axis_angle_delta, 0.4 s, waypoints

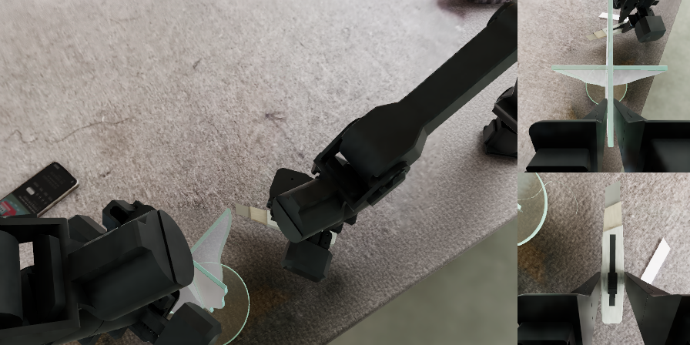R 29 -29 35, 24 18 -95, 66 -75 3, 24. L -9 194 188, 17 -38 -91, -92 -39 -1, 3. Camera -185 172 664, 46 -26 -85, -49 -87 0

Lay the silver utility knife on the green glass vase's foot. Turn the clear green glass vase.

right position: -2.3 0.7 0.1; rotation: 0.08 -0.01 1.00 6.9; gripper: 0.0
left position: -0.3 -0.1 0.1; rotation: 0.00 -0.01 1.00 5.1; gripper: 0.0
